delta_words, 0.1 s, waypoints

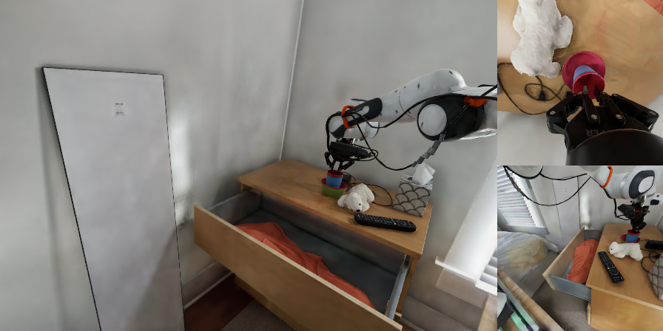R 435 407 1053, -3 98 19, -93 -10 36, 22. Camera 507, 3 36 93, 100 -7 0

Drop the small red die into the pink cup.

R right 5 up 68 near 38 tipnear 1 open 1
